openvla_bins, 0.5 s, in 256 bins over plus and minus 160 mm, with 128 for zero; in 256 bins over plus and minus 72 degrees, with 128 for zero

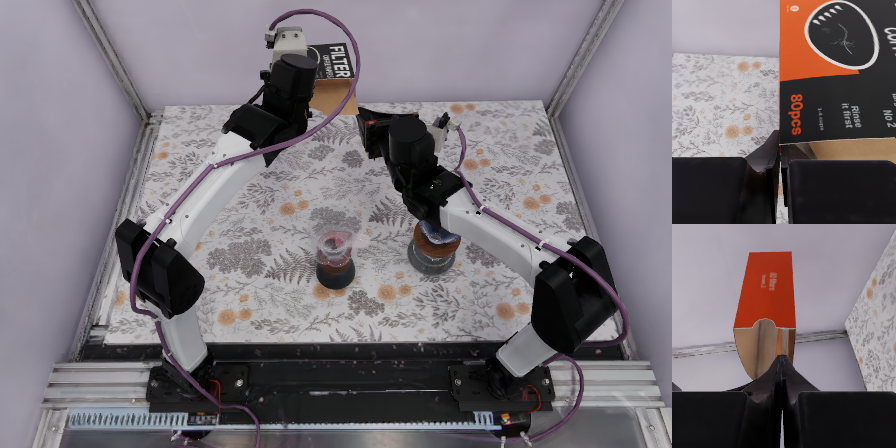R 52 -213 851, -19 -77 61, 3 62 79, 0. L -96 -248 869, -12 -62 77, 99 -7 10, 2. Camera 953, -2 -51 -86

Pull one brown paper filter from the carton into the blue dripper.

128 134 122 128 128 128 0 128 128 128 128 128 128 0
